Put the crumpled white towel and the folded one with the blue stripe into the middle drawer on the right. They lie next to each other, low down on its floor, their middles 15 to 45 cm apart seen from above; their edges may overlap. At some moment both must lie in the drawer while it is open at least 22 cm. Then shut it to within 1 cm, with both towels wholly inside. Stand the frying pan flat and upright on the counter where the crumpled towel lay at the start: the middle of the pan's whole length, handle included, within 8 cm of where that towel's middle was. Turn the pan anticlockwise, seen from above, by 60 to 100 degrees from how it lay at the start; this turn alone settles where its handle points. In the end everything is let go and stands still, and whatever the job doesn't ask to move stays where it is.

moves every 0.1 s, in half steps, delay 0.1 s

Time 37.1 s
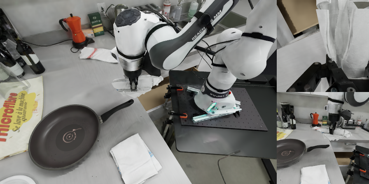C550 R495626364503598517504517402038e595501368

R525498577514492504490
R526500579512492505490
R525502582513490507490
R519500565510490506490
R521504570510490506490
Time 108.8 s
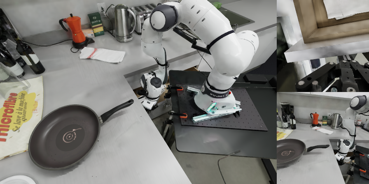C550 R518735396492600502597508524000e535568421

R446508615513552520500
R449510604517552523500
R452510593518552525500
R457510582518550525500
R460510573516550526500
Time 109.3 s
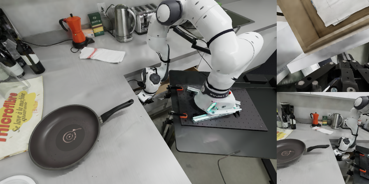C550 R510735414483598514598518496000e544568431

R461510571516550526500e546526544
R461508571515548528500e548530543
R461508573514548531500
R461508575513546534500
R462506577513546536500
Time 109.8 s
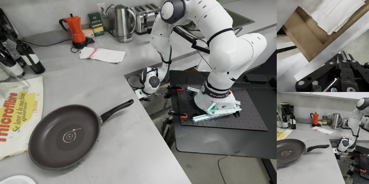C550 R504735425477593530590532471000e550571437

R459506581513546536500
R455506582513546538500
R464506564509534529500
R463506563511532528500e506528506
R466506559508530528500e498524501
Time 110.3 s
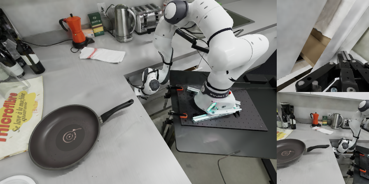C550 R499735436471586543575548454000e555575441

R465506553509528529500
R467506540508520523500
R470508537507516521500
R470508534506516520500
R471508531506516520500e477514487
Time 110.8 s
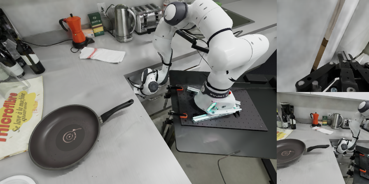C550 R497735442470581550563557447000e555577441

R473508530506514520500e474512485
R473508530504510516500
R473506530505506513500
R474506532504504512500
R477506528503502510500e476504485
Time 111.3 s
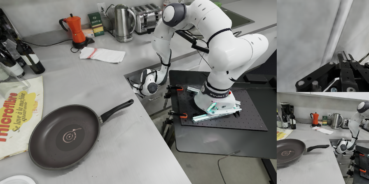C550 R495735445469579554557560445000e554578440

R478506523503502510500e478504484
R481506519500502509500
R482504517500502509500
R484504513499502507500
R486504512499500507500
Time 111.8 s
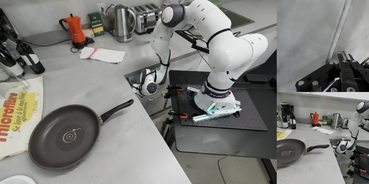C550 R494736447469577555556562445000e552578439

R485504510499500507500
R487502509498500505500
R490500507
R491498509
R493496508
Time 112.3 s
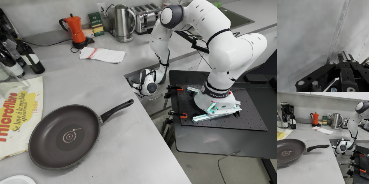C550 R493736447467578554555562444000e551578438

R493496508
R493496508
R493496508
R494496510
R494496510
R494496510
R494496510
R510478493496502502500
R525460478491504500500
R540442461486506499500
R555426446480508497500e526408502
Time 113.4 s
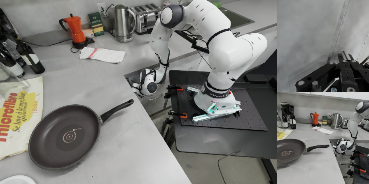C550 R493736447467578553553562442000e551577438

R569404429474512493500e534382500
R580388417469514489500
R580364412466516487500
R568390428475512486500
R565376431474512485500
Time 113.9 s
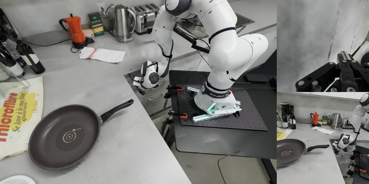C550 R497721440470585543550553431000e555561437

R559368428474516485500
R554350422473522483500
R548382436481516485500
R542378435484518488500
R540378427482524487500
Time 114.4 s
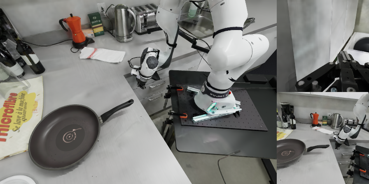C550 R499699433478592534541540418000e560540430

R531376413482534491500
R524372408484540495500
R523386411488540499514e533394387
R527402413490538498500e531408388
R525420419494536501506
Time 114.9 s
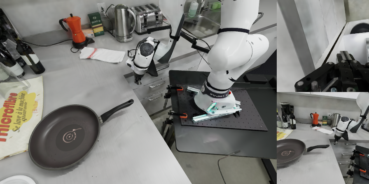C550 R494678422483595528519531407008e564523416

R520430419495538503500
R518438418494538506500
R516442419494540506506
R514448420492540506511
R513454418492540506509
